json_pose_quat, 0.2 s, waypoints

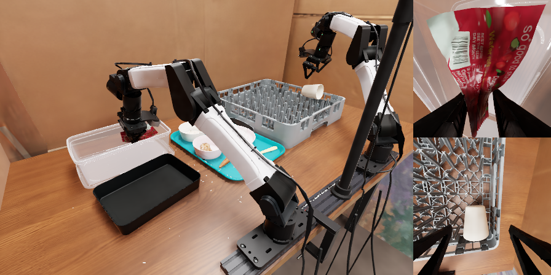R 430 -493 209, 23 -14 -96, 7 -99 16, 93. L 547 403 81, 31 8 -95, -95 -5 -31, 38. Camera -173 564 475, 72 -49 -50, -57 -82 -1
{"right": {"position": [0.430, -0.493, 0.209], "rotation": [0.074, 0.990, 0.041, 0.114], "gripper": 0.093}, "left": {"position": [0.547, 0.403, 0.081], "rotation": [0.134, -0.720, 0.675, -0.087], "gripper": 0.038}}

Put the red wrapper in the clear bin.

{"left": {"position": [0.546, 0.410, 0.052], "rotation": [0.119, -0.722, 0.678, -0.073], "gripper": 0.000}}
